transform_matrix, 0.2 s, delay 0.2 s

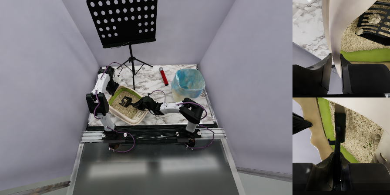R 230 135 115, 51 72 -48, -24 -41 -88, 12. L 330 330 142, 4 0 -100, -52 -85 -2, 18. Camera -156 27 961, 47 1 -88, -2 -100 -2
right matrix: 0.827 -0.243 0.507 0.230 -0.561 -0.413 0.717 0.135 0.035 -0.877 -0.478 0.115; gripper: 0.012
left matrix: 0.850 -0.524 0.045 0.330 -0.525 -0.851 0.001 0.330 0.037 -0.024 -0.999 0.142; gripper: 0.018

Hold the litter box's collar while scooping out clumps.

right matrix: 0.818 -0.106 0.566 0.188 -0.575 -0.194 0.795 0.098 0.025 -0.975 -0.220 0.150; gripper: 0.000
left matrix: 0.856 -0.516 0.027 0.324 -0.516 -0.857 -0.005 0.332 0.026 -0.010 -1.000 0.142; gripper: 0.000
